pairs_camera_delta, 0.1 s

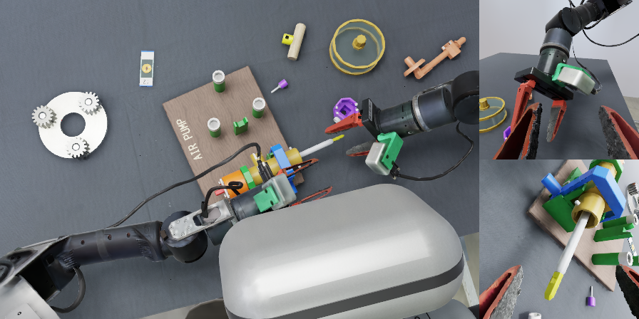R 189 -38 952, -76 27 58, -63 -52 -57, 67. L 126 28 843, 91 -42 8, 42 89 -15, 42. Camera 1037, 0 -17 -98

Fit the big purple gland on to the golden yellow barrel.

R: position x=-1 y=-12 z=+21 rotation rx=-3.7 ry=+9.7 rz=-1.2 grip=+1 | L: position x=+0 y=+0 z=+0 grip=+1
